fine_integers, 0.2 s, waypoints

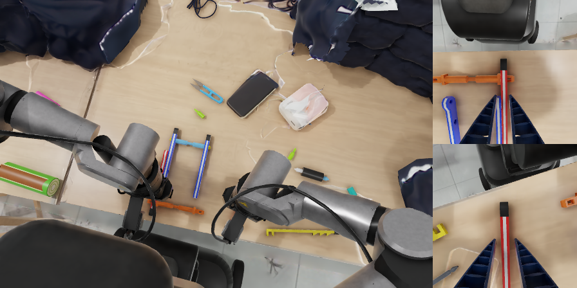R 221 -181 22, -20 4 -98, 21 98 0, 28. L 198 61 60, -21 -2 -98, -5 100 -1, 19. Camera 189 -120 911, 21 6 -98, 26 -97 0
22122,-18135,2172,-3166,-29216,-345,2802,19829,6069,5981,783,-29315,189,1851

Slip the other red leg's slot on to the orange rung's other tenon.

22015,-18135,1640,-3150,-29146,-333,0,19831,6083,5986,786,-29316,188,1846
